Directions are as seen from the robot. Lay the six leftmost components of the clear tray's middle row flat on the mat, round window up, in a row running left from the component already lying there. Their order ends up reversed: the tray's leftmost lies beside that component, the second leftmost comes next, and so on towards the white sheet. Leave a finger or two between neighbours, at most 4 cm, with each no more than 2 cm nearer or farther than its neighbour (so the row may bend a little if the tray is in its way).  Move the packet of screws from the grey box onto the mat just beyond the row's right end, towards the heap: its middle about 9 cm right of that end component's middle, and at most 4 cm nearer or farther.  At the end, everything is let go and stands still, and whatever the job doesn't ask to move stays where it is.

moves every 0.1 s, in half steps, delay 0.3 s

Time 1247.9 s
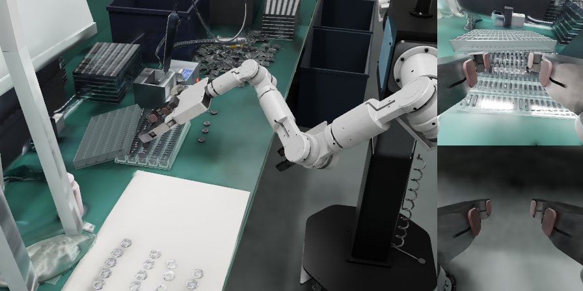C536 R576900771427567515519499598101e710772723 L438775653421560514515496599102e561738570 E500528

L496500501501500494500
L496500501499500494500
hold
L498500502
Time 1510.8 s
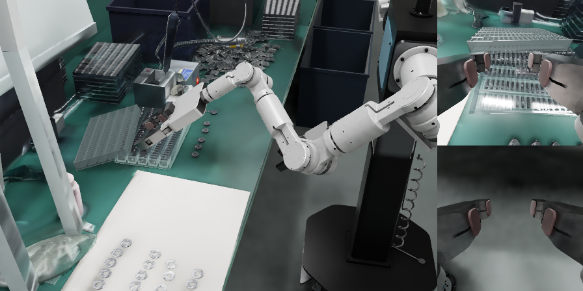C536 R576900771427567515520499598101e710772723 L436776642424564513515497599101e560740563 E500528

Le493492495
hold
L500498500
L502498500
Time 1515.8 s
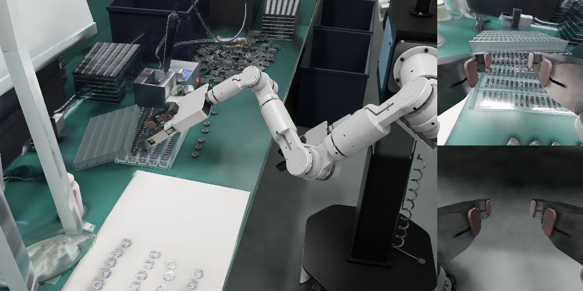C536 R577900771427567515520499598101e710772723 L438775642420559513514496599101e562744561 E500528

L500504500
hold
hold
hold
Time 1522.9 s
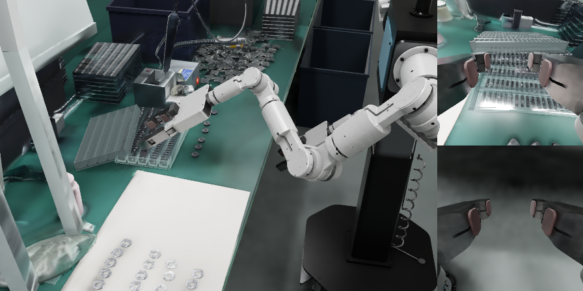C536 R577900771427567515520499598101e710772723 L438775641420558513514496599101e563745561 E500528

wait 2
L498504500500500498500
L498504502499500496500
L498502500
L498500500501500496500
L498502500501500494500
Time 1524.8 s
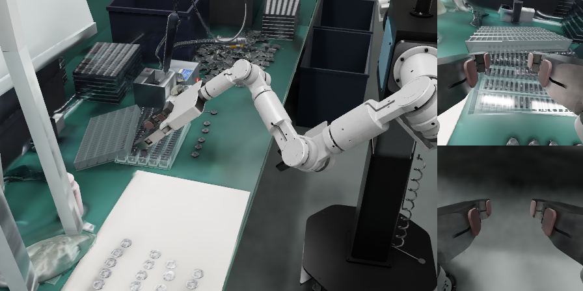C536 R576900771427567515520499598101e710772723 L436776642425565513514496599101e559738564 E500528

hold
hold
hold
L498502500
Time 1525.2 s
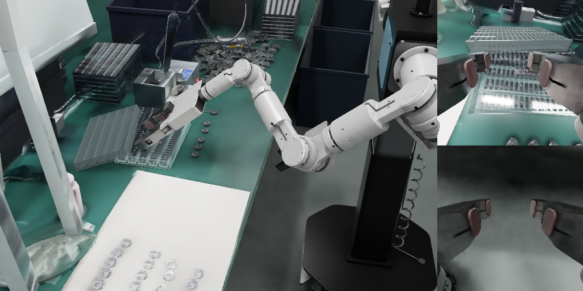C536 R576900771427567515520499598101e710772723 L436776642425565513514496599101e559737564 E500528

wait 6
L500496500499500494500
L500496502498500488500
L498494502501498494500
L498494500
hold
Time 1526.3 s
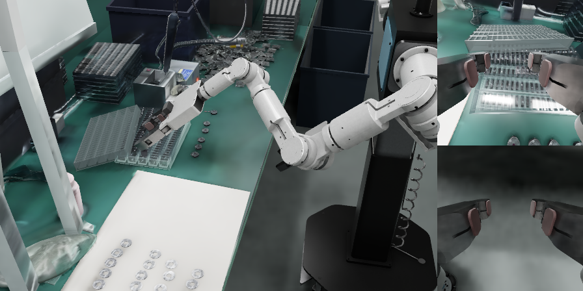C536 R576900771427567515520499598101e710772723 L436776642428568512514497599102e558736565 E500528

L496502501
Le492490489
Le492492489
L499496496499500496500
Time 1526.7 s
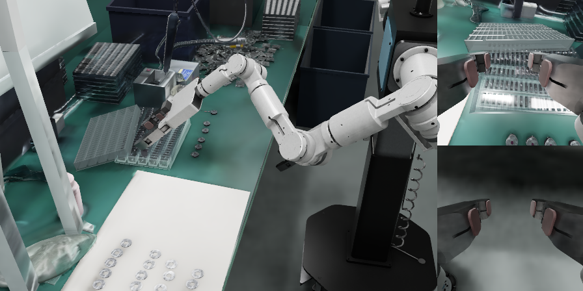C536 R577900771427567515520499598101e710772723 L436776642428569512513496599101e557733566 E500528

L502496498498500492500
L500494500
L500496502
L498500500
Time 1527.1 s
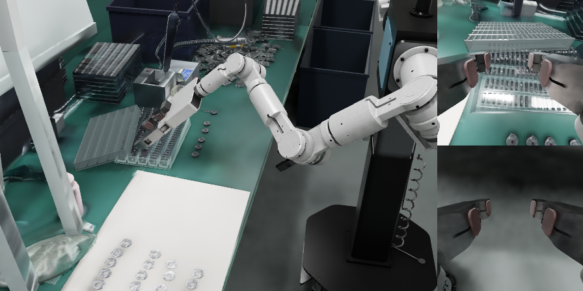C536 R576900771427567515520499598101e710772723 L436776642431571512513497599101e556731566 E500528

L496502501
hold
Le494492491
Le494492491
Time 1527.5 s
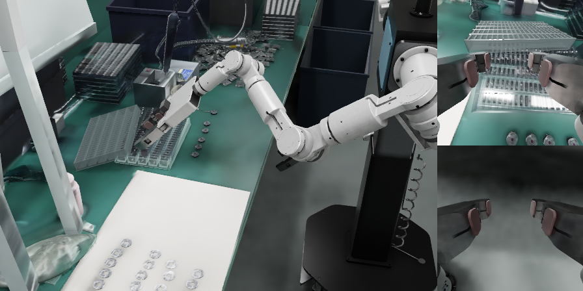C536 R576900771427567515520499598101e710772723 L436776642431571512513497599102e555730566 E500528

hold
hold
hold
hold
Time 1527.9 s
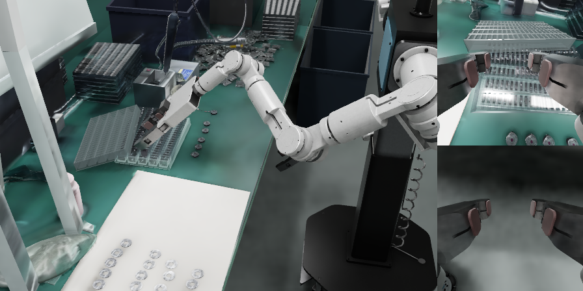C536 R576900771427567515520499598101e710772723 L436776642431571512513496599102e555729566 E500528

L502500498
L504498497
L502496500
L500492500
L500490498
L498488500
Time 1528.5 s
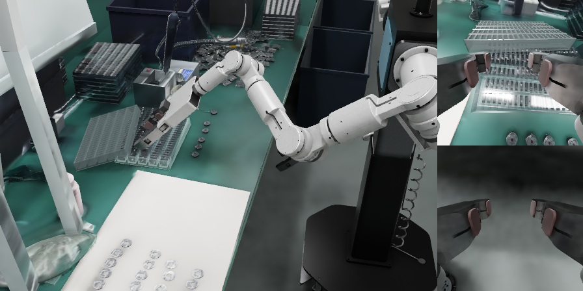C536 R576900771427567515520499598101e710772723 L436776642431571512513496599101e554729566 E500528

L496486501
L496486501
L498486500
L498488500
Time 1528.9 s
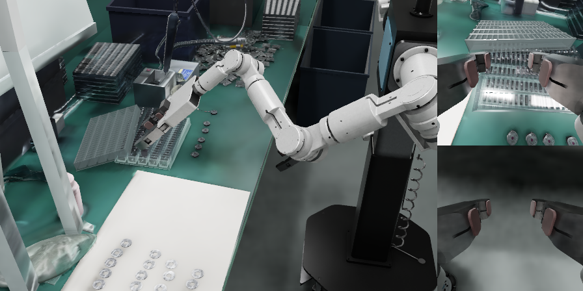C536 R576900771427567515520499598101e710772723 L436775642431572512513496599101e554728566 E500528

L500488490501502514491e505532464
L502486477503502528491e522576437
L504500481502502520500
L506508480502502518491
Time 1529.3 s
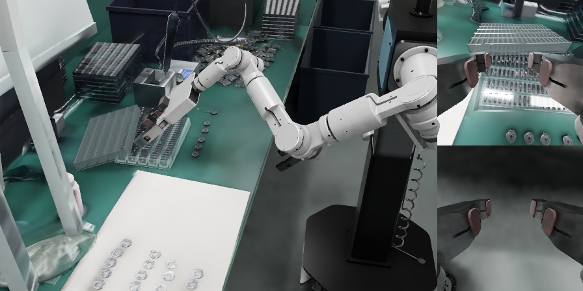C536 R577900771427567515520499598101e710772723 L434770642428568512513496599091e555730563 E500528

L504498477503500526492
L506504480502500520500e546568473
L507508482500502520489e555570477
L506508480501502524489
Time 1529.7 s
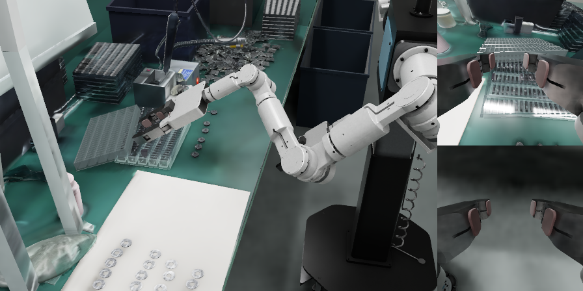C536 R577900771427567515520499598101e710772723 L435768637416553514514496599079e560743554 E500528

L507510484500502518500
L505510483499502516485e547546480
L505508485500502518485e554550485
L505512485499500516500
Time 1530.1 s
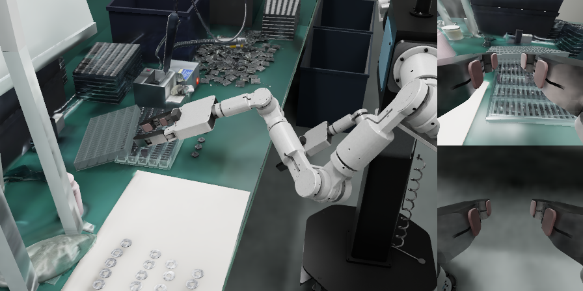C536 R577900771427567515520499598101e710772723 L436772633410540515516499599067e570755547 E500528

L505514487499500515500
L504508487499502515489
L504508489498502513488e539526490
L502506489498500513500e538526498
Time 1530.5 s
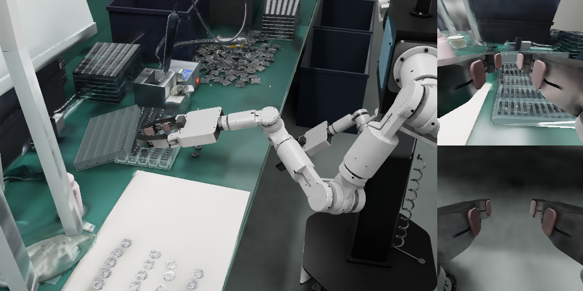C536 R576900771427567515520499598101e710772723 L436770631405526516517500599051e579763543 E500528

L502508489500500512500
L503506493500500510500
L501506494500500508500
L502504498499502504496
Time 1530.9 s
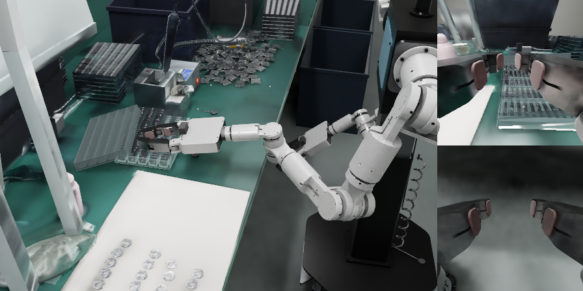C536 R576900771427567515520499598101e710772723 L437771629403516517518503598036e585767540 E500528

L501506496
L500504498e511506506
L500504500500500500505e512508510
L500506498
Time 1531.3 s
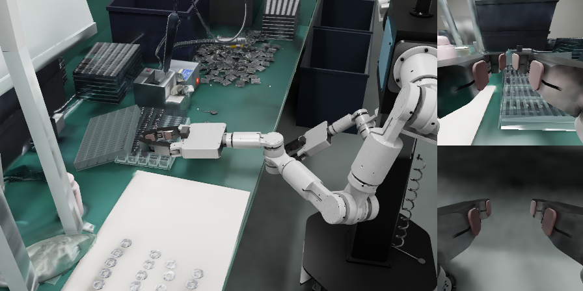C536 R576900771427567515520499598101e710772723 L437772628402513517518504598025e587768539 E500528

L500506498
L500504498
L500504500500500502506
L500504500
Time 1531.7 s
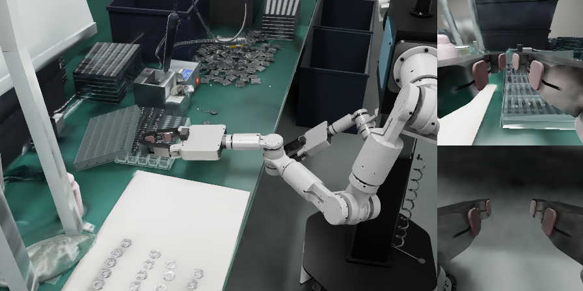C536 R576900771427567515520499598101e710772723 L436773628402513517518504598024e588769539 E500528

L500506500
L500504500
hold
L500500500500500502505
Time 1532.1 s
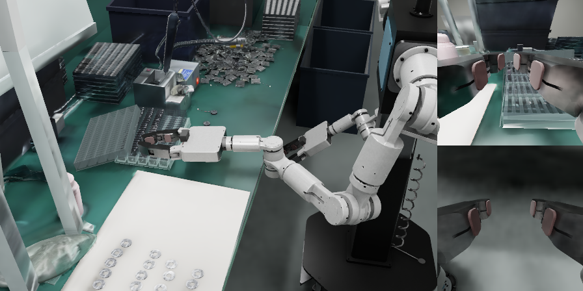C536 R576900771427567515520499598101e710772723 L436774627402512517518504598025e588769539 E500528

hold
hold
hold
L500498500500500500506
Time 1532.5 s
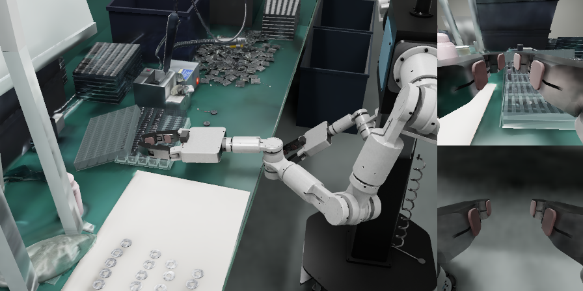C536 R576900771427567515520499598101e710772723 L436775627402511517518504598026e588770539 E500528

hold
hold
hold
hold
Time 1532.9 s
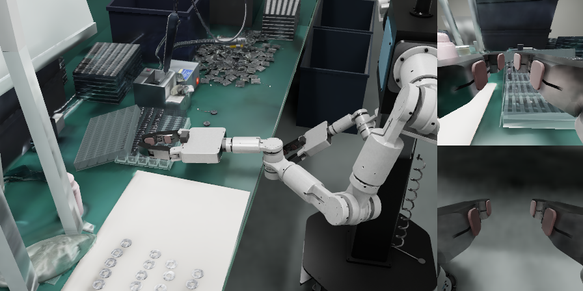C536 R576900771427567515520499598101e710772723 L436775627402512517518504598031e588770539 E500528

L500500500500500500505
hold
hold
hold
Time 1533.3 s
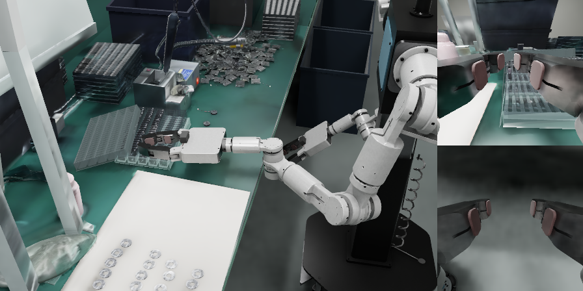C536 R576900771427567515520499598101e710772723 L436775627402512517518504598032e588770539 E500528

hold
L500500500500500500506
hold
hold
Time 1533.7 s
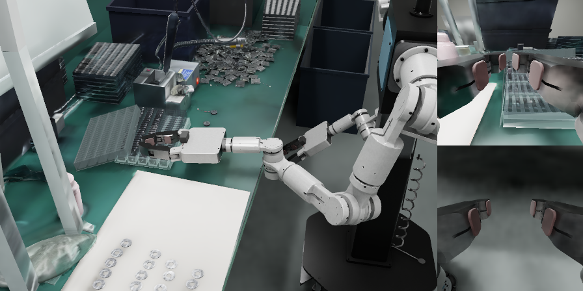C536 R576900771427567515520499598101e710772723 L436775627402512517518504598032e588770539 E500528

hold
hold
L500498500500500500505
hold
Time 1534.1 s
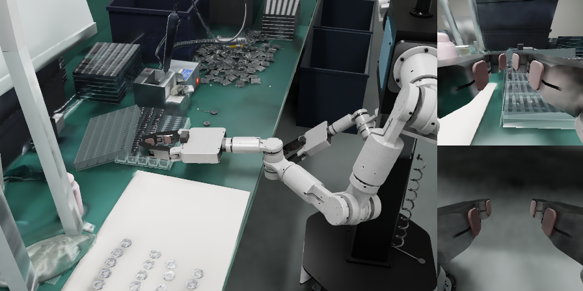C536 R576900771427567515520499598101e710772723 L436775627402512517518504598030e588770539 E500528

hold
hold
L500500500500500500506
hold
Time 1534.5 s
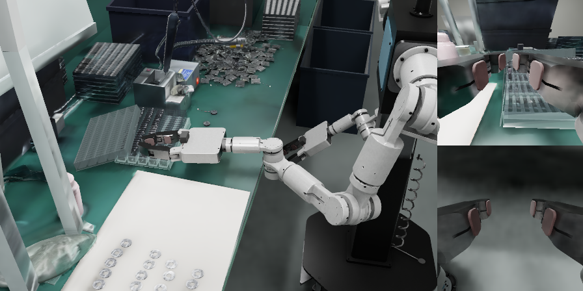C536 R576900771427567515520499598101e710772723 L436775627402512517518504598024e588770539 E500528

hold
hold
hold
L500500500500500500505
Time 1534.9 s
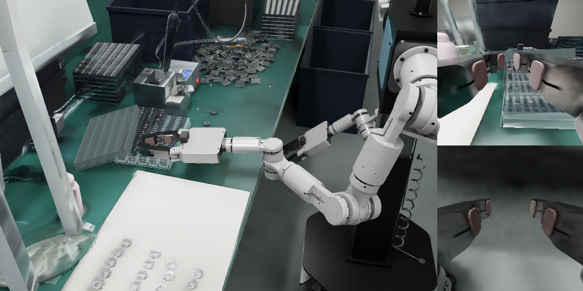C536 R576900771427567515520499598101e710772723 L436775627402512517518504598026e588770539 E500528

L500500500500500500505
hold
hold
hold
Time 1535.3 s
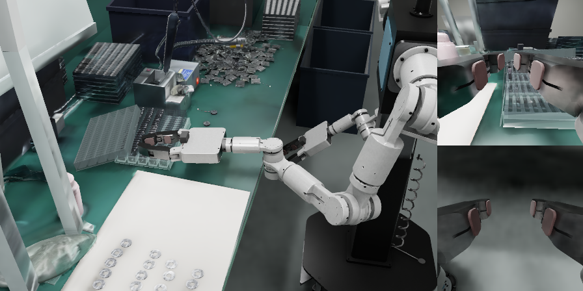C536 R576900771427567515520499598101e710772723 L436775627402512517517504598033e588770539 E500528

hold
L500500500500500500505
hold
hold
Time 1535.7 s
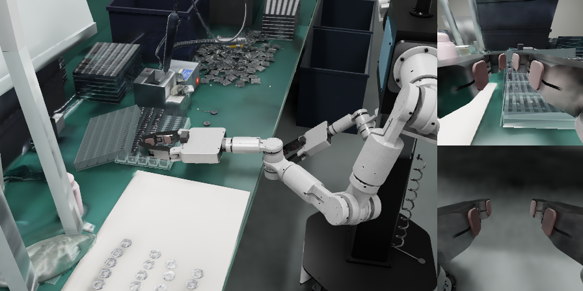C536 R576900771427567515520499598101e710772723 L436775627402512517517504598033e588770539 E500528

hold
hold
L500500500500500500505
L500498500500500500505
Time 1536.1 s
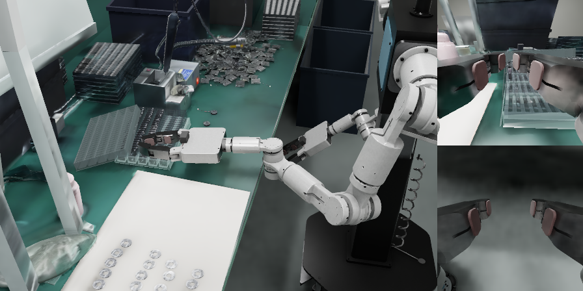C536 R576900771427567515520499598101e710772723 L436775627402512517517504598024e588770539 E500528

hold
hold
hold
L500500500500500500505
